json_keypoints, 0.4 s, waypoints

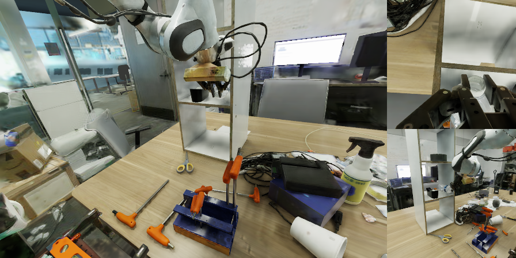R 718 -47 376, 49 8 -87, -16 99 0, 25. Camera 126 -340 534, 73 53 -43, 55 -83 -9
{"arm": {"points": [659.1, -56.2, 480.3, 721.1, -68.7, 375.9, 713.9, -24.6, 375.9]}}

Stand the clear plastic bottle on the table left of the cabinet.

{"arm": {"points": [523.6, -47.2, 519.2, 569.2, -49.0, 407.8, 566.9, -28.7, 408.4]}}
